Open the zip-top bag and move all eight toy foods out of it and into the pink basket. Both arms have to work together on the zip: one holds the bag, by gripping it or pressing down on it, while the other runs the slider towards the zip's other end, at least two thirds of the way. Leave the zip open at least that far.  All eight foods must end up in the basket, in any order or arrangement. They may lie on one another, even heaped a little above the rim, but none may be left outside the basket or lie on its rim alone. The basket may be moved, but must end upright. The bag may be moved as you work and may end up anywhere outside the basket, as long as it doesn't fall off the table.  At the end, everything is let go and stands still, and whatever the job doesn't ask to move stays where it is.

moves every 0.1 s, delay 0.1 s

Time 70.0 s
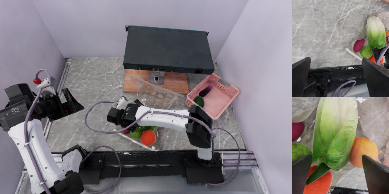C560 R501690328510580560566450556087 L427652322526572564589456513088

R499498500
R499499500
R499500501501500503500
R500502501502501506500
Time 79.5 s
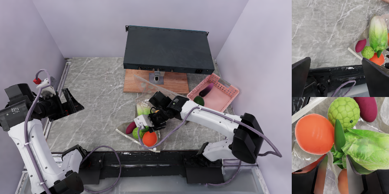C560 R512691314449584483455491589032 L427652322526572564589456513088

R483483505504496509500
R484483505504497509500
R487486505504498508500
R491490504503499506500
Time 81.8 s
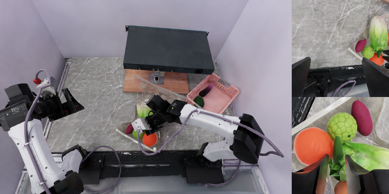C560 R506693312443580483451484586029 L427652322526572564589456513088

R488517501
R495513499
R500510498499502499471
R502509497499501498471
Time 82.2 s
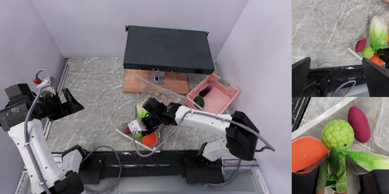C560 R502696313441580484453482586024 L427652322526572564589456513088

R502508497499501498482
R502507497499501498485
R502507497499501498485
R502506498498501498485
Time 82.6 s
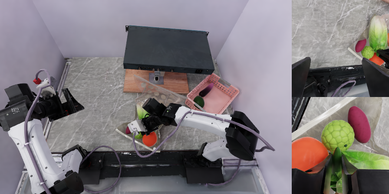C560 R502696313441580485453481586015 L427652322526572564589456513088

R498498494
R493490491
R489480488
R485470487
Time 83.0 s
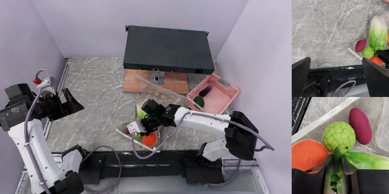C560 R501697312442580485453482586015 L427652322526572564589456513088

R485456491
R486447493
R491445496
R495447497
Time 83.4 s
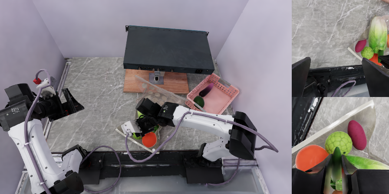C560 R496688308443580483453484587015 L427652322526572564589456513088

R500457497
R502466498
R503478498
R503486499
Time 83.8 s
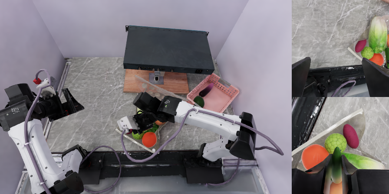C560 R494675307442580484453484587015 L427652322526572564589456513088

R501489500
R499489502
R498488502502499502490
R497487503502499503490
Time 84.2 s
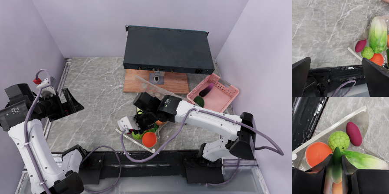C560 R496675306444581483453486587015 L427652322526572564589456513088

R496488503503499503490
R498492502502499502490
R499495501
R500498500
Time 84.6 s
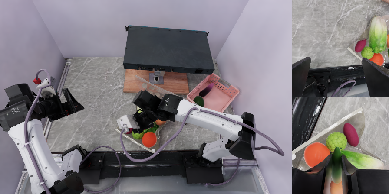C560 R495673307443581484454485587015 L427652322526572564589456513088

hold
hold
hold
R506490501500504501490
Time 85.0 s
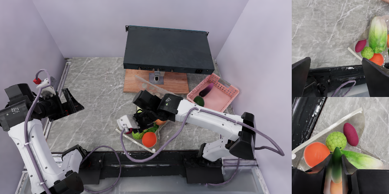C560 R495672307443581484453484587015 L427652322526572564589456513088

R512482502499509502490
R529472505498518503490
R544464508496527504490
R562464512494534503490
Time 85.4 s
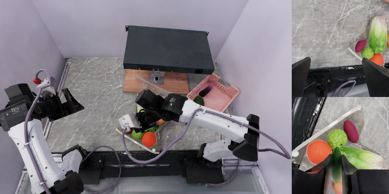C560 R498668307441580488459483590015 L427652322526572564589456513088

R574472516492539501490
R582486517489541497490
R585495516486541495490
R584501516485539494490
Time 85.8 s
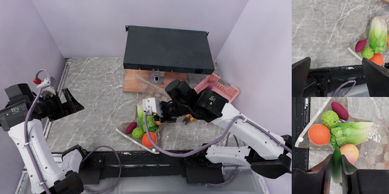C560 R519653313433574509494482598015 L427652322526572564589456513088

R582503515485537494490
R575502513486533495490
R567498511487529497490
R562497512489526498490
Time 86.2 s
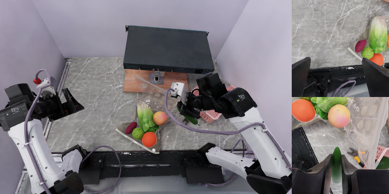C560 R545652320446579528536491593015 L427652322526572564589456513088

R559498513489524499490
R560501518488524499490
R562503522488525499490
R564504528489527500490
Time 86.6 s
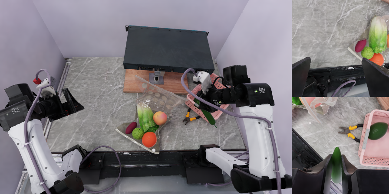C560 R567649327460583539565495576015 L427652322526572565589456513088

R565507532489529501490
R565509537489530501490
R565509540491532500490
R563513546491534500490
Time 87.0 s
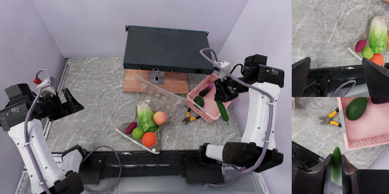C560 R588651338473587540585503553015 L427652322526572565589456513088

R562517551491537499490
R559521558492539499490
R557524562493541498490
R550529566494542498490
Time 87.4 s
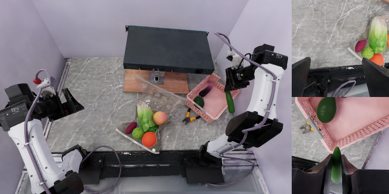C560 R605655353486592537597505523015 L427652322526572565589456513088

R544532568494543498490
R533536570496542498490
R524540570497541497490
R510541561498536498490
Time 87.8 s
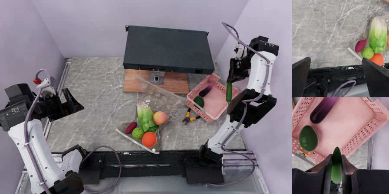C560 R617664371500594534600504491015 L427652322526572565589456513088

R503540553500532498490
R503541535500525498490
R506541523501519498490
R509545514501513498490
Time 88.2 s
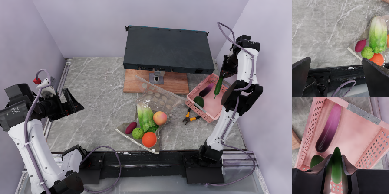C560 R617677388509595529594502465015 L427652322526572565589456513088

R509551510501509498490
R509552510501506498490
R509547512503505498490
R509536513504504498490
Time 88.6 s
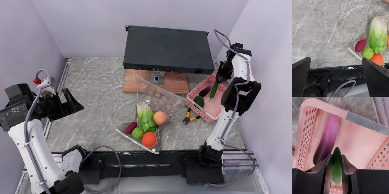C560 R618692390511596527591501458015 L427652322526572565589456513088

R508533511503504498490
R507525507502503498490
R506520503500503499490
R505516500499503499514
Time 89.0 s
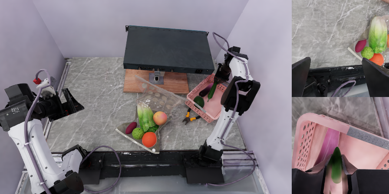C560 R619697393513594530591501458015 L427652322526572565589456513088

R505514499499503499514
R504514498498503500513
R504514497498503500500
R503513496498503500500
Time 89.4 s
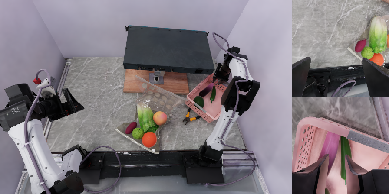C560 R619698394513594532591501458028 L427652322526572565589456513088

R502510496498503500500
R502505498
hold
R501498501
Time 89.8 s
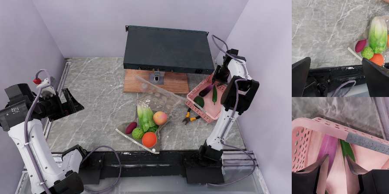C560 R619701393514595529590500456028 L427652322526572565589456513088

R500498501
R500498501
R500498501
R500498501
R500498501
R500498501
R500498501
R500498501
R500498501
R500498501
R500498501
hold
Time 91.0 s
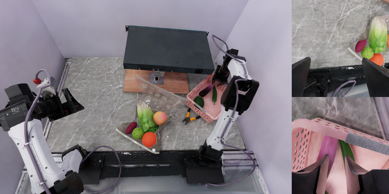C560 R619701393514595529589500455028 L427652322526572565589456513088

hold
hold
hold
hold
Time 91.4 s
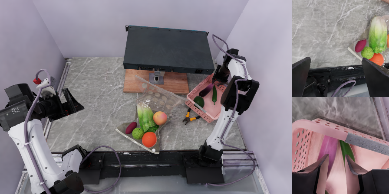C560 R619701394514594529589500455028 L427652322526572565589456513088

hold
hold
R499489498
R499478497
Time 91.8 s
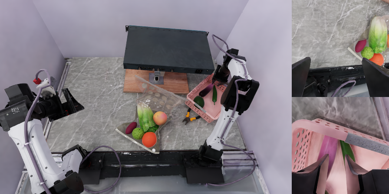C560 R619701394514595529589500455028 L427652322526572565589456513088

R498464492500499500500
R497456487500498500500
R496452471501495499500
R495445459503493498500
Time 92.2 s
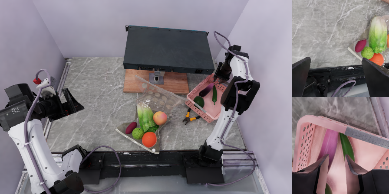C560 R619695394514595529589500455028 L427652322526572565589456513088

R495436444505489497500
R496433435507487496500
R493440429506483496500
R489449426504479495500
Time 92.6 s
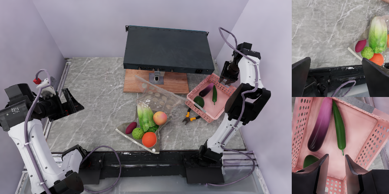C560 R618679381515593533592499461028 L427652322526572565589456513088

R482458425502473495511
R477464424500469494511
R471472425498464494520
R466478426496461494513
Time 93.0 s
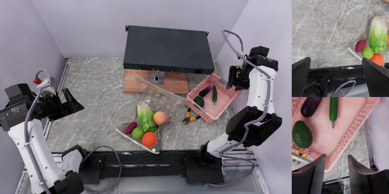C560 R615661356514590541598493482040 L427652322526572565589456513088

R461488432495458495519
R457496437493457495511
R454504444492456496517
R451508449492456497510
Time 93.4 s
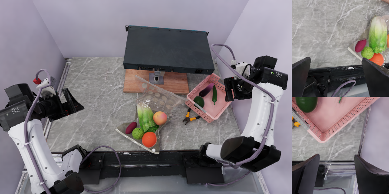C560 R606654336507590544597484516062 L427652322526572565589456513088

R446512455492456498516
R445515458491456499510
R444518462491457500514
R444521464491459500508
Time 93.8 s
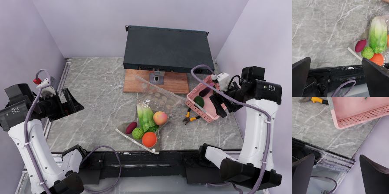C560 R592655324495592539581481555079 L427652322526572565589456513088

R445523468491462500507
R446523470492465500500
R451523474492469500500
R454523477492473499500
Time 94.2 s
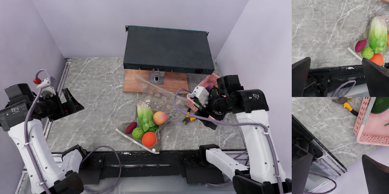C560 R574659316481594528549484586087 L427652322526572565589456513088

R452525479492475498500
R449526482493475497500
R442529485494473497500
R437532488494473496500
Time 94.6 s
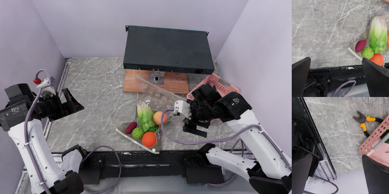C560 R558665309476596514516490598087 L427652322526572565589456513088

R430535490495471496500
R426536491495470496500
R427537493497472497500
R429534493497473499500
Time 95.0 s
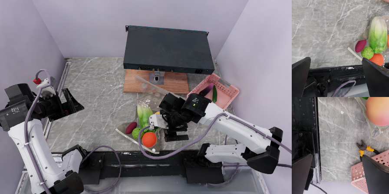C560 R538675306484599499483498598087 L427652322526572565589456513088

R436528495498475502500
R442524496498477504500
R457521496498482505500
R469519495498486504500
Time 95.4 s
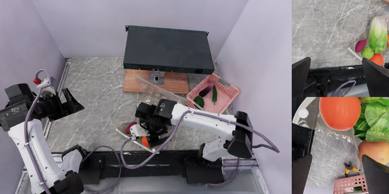C560 R522684305489599494463501593087 L427652322526572565589456513088

R481512495498491504500
R488506495498494504500
R493502494498495503500
R496502494497496502500
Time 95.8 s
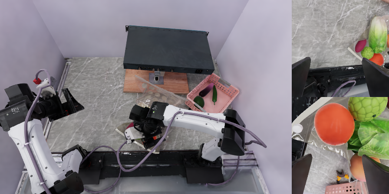C560 R515689306488599493455500589087 L427652322526572565589456513088

R497502493497496501500
R498501493497497501500
R498501494497497501500
R499501495
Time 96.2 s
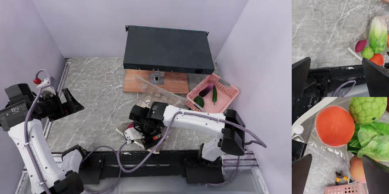C560 R514689305487599492452500588087 L427652322526572565589456513088

R500501497
hold
hold
hold
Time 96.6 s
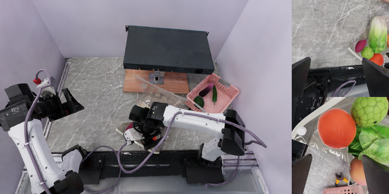C560 R514689304486599490451502587087 L427652322526572565589456513088

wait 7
R500510499
R498519497
R496528496
R493532497
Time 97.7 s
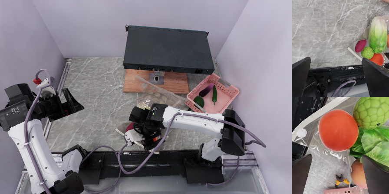C560 R514691304486599490451502587087 L427652322526572565589456513088

R491532499
R490530500501503502500
R489525501502503503500
R490522501502503502500
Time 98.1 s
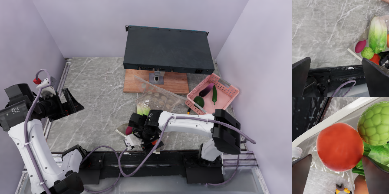C560 R514701302488599489449504586087 L427652322526572565589456513088

R493514502502502502500
R496509502
R499505502501502500460
R500503502501503499460
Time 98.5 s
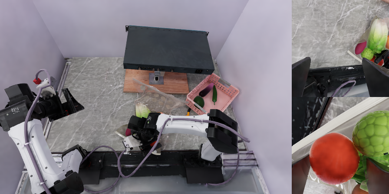C560 R511706302486598490449502586082 L427652322526572565589456513088

R501502502501503499460
R501502502501502499460
R501502502501502499460
R501502502501501499460
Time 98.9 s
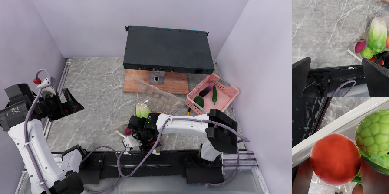C560 R511706302485598490450501587073 L427652322526572565589456513088

R499492504
R497482505
R495470507
R494460508
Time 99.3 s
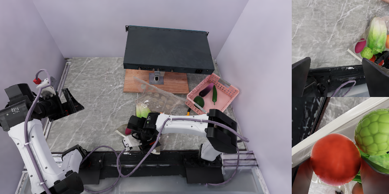C560 R511705302486599491451501587073 L427652322526572565589456513088

R496454506
R501452504
R506458502
R508462502
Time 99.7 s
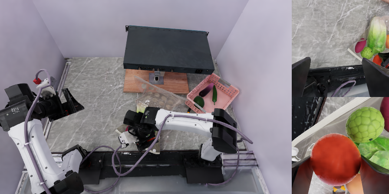C560 R507694303485599491451500587073 L427652322526572565589456513088

R508473501
R507479502
R504484502
R502485503
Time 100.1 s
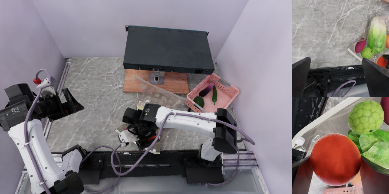C560 R509690303489599490451503587073 L427652322526572565589456513088

R500485504501500503490
R500485504501500503490
R499486504501500504490
R500489503501499503490
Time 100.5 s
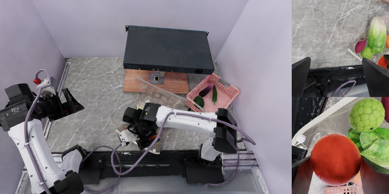C560 R509688303489599491452503587073 L427652322526572565589456513088

R500493501
R500498500
hold
R499502499
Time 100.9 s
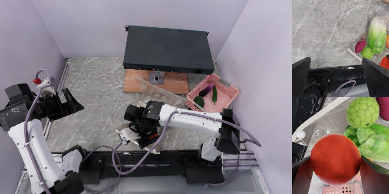C560 R509685304486599491451501587073 L427652322526572565589456513088

R499502499
R499502499
R499502499
R499502499
R499502500
R499502499
R499502500
R503491501499502501490
R506481503500504502490
R520466506500510505490
R534454508500515508490
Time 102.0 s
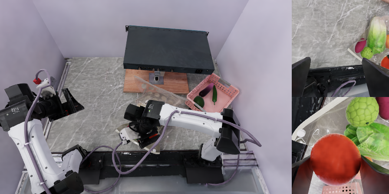C560 R510684304486599492451500587073 L427652322526572565589456513088

R552450509500524511490
R564452507499530513490
R569467503497533512490
R572481500495535509490
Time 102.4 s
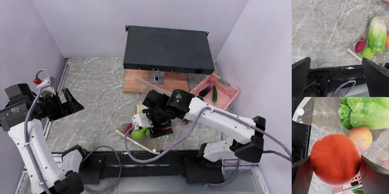C560 R523668310470595500473491596073 L427652322526572565589456513088

R568493499493534507490
R564497499493534507490
R559500500493532507490
R554502499493529507490
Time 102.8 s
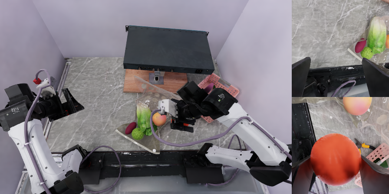C560 R545662312463592513511491599073 L427652322526572565589456513088

R546504499494525507490
R541507499494521506490
R537508500494518506490
R535508501495516506490
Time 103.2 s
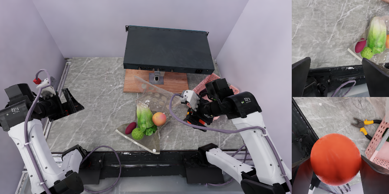C560 R562661314463590524545495589073 L427652322526572565589456513088

R535509503495516506490
R534510505496515506490
R538512510495517508490
R542514515494520509490
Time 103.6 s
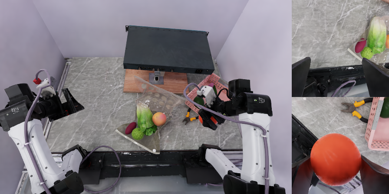C560 R576661316467589532566498575073 L427652322526572565589456513088

R548518524493523511490
R551520532494524512490
R548521546495521512490
R546521558497519512490
